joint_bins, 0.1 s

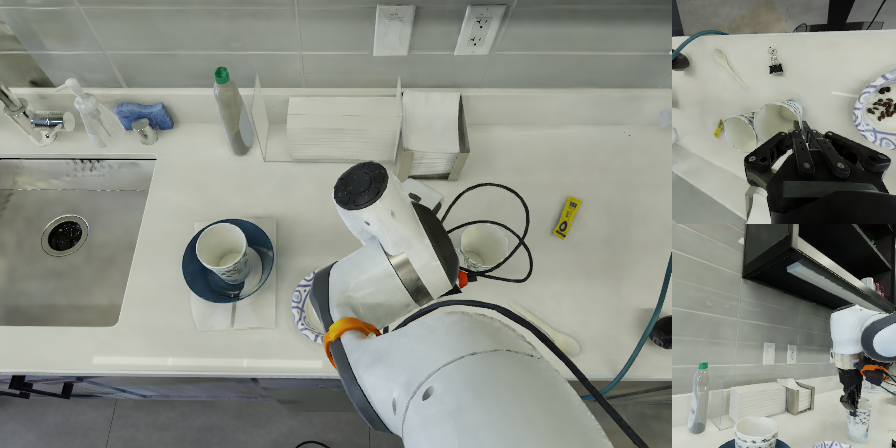R joints -3 -2 7 -137 -30 134 19, 494 -29 100, 5 -36 -93, -11 93 -36, 7. Camera 204 112 852, 45 1 -89, 2 -100 -1

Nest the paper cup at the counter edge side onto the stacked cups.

129 130 131 130 118 122 138 22
